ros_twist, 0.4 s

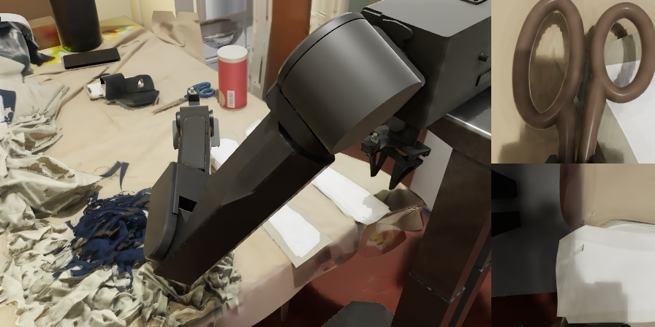R 95 -86 110, 2 25 -97, 100 -6 0, 44. L 491 92 45, 49 -31 -81, -55 -84 -1, 16. Camera -284 582 735, 60 -49 -63, -64 -77 0

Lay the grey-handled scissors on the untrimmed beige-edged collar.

right_twist: {linear: {x: 0.000, y: 0.000, z: 0.000}, angular: {x: 0.00, y: 0.00, z: 0.00}}
right_gripper: {position: 0.045}
left_twist: {linear: {x: -0.132, y: -0.032, z: -0.001}, angular: {x: -0.01, y: 0.00, z: 0.13}}
left_gripper: {position: 0.000}
